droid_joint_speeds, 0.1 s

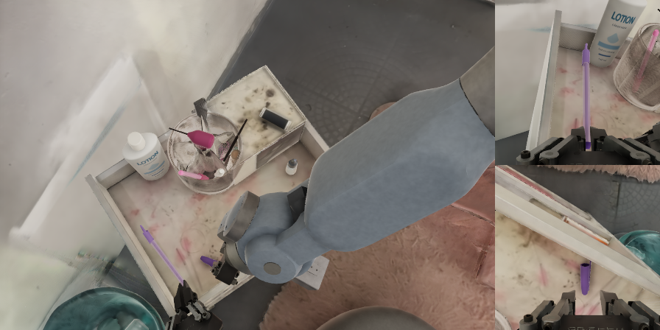R joints -153 -82 78 85 -38 15 -28, 444 63 72, 17 24 -96, -46 88 14, 26. L joints 36 -35 43 -112 -85 -2 -41, 443 134 102, 68 -23 -69, -6 -96 27, 7. Camera 366 63 876, 22 -17 -96, -61 -79 0

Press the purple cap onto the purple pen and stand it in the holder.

[-0.01, 0.00, 0.00, 0.01, 0.00, -0.02, -0.01, 0.75, 0.33, 0.46, 0.02, -0.21, 0.15, -0.53, 0.63, 1.00]
